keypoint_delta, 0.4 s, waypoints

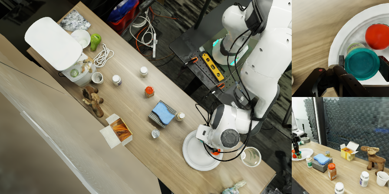R 305 1103 -7, 1 100 0, 38 -1 -93, 50. Camera 1165, 0 98 19, 100 0 0

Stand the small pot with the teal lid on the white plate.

R500505496515501462485501536
